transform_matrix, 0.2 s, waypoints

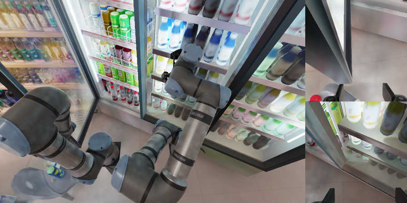R 263 -170 1104, 48 3 -88, 1 -100 -3, 88. L 121 569 693, 53 -7 -85, -14 -99 0, 61. Camera -332 0 1666, 62 -6 -78, -5 -100 3
right matrix: 0.878 0.006 0.479 0.263 -0.009 -1.000 0.027 -0.170 0.479 -0.028 -0.877 1.104; gripper: 0.088
left matrix: 0.838 -0.136 0.529 0.121 -0.115 -0.991 -0.073 0.569 0.534 0.000 -0.846 0.693; gripper: 0.061

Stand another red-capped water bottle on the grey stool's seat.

left matrix: 0.788 -0.390 0.477 0.155 -0.335 -0.921 -0.200 0.484 0.517 -0.003 -0.856 0.749; gripper: 0.062
